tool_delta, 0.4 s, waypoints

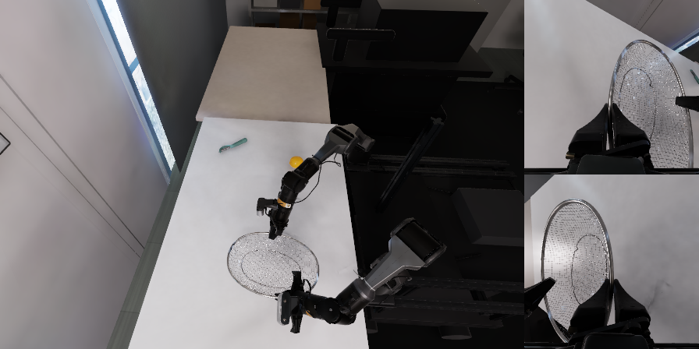R 39 896 434, -31 85 -44, 6 47 88, 7. L 58 898 226, -61 72 34, 6 -38 92, 6. Camera 1001, 0 78 62, 100 0 0

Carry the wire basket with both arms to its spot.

R487509539501496500494 L469475517506502495494
